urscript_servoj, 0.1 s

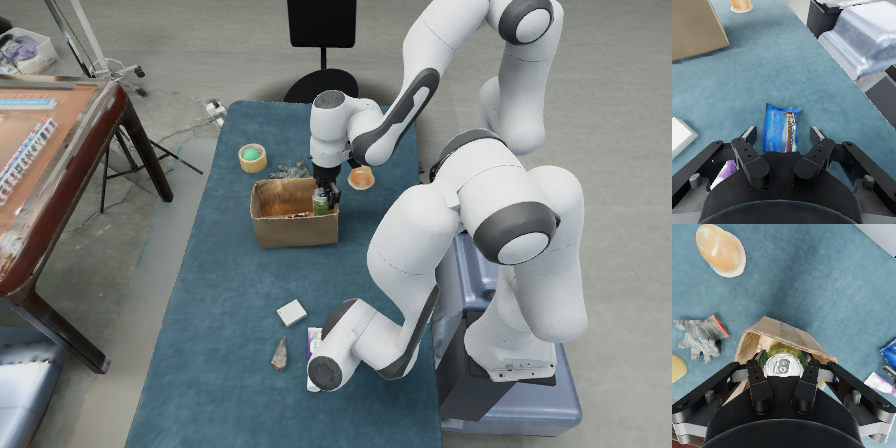R joints 15 4 5 -139 2 146 121, 473 -76 144, 4 4 -100, -53 85 1, 55. L joints 11 18 7 -146 -47 128 119, 345 261 23, -16 -62 -77, -97 25 0, 82. Camera 344 744 1101, 7 -60 -79, -99 -12 0
servoj([0.2575, 0.0773, 0.0891, -2.4250, 0.0300, 2.5564, 2.1155]) # right
rq_move(90) # right
servoj([0.1952, 0.3203, 0.1191, -2.5406, -0.8168, 2.2390, 2.0712]) # left
rq_move(9) # left

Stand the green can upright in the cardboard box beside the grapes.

servoj([0.2639, 0.1110, 0.0898, -2.4013, 0.0079, 2.5822, 2.1338]) # right
rq_move(210) # right
rq_move(7) # left
